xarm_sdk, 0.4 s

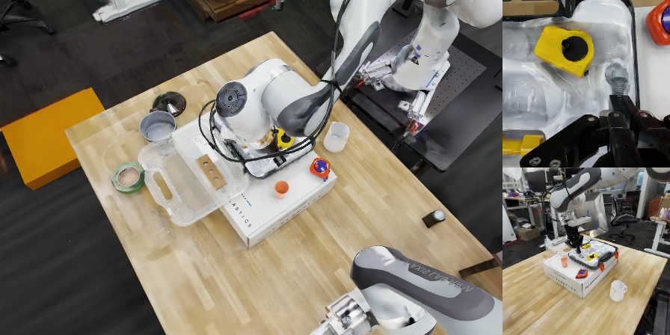R 637 -41 191, -36 8 -93, 17 98 1, 8. Camera 1001 268 1027, -30 -34 -89, -75 66 0
arm.set_servo_cartesian([636.8, -40.6, 191.0, 179.2, -21.6, 170.3])
arm.set_gripper_position(78)

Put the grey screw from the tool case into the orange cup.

arm.set_servo_cartesian([633.2, -41.7, 203.1, 179.8, -22.2, 169.9])
arm.set_gripper_position(0)
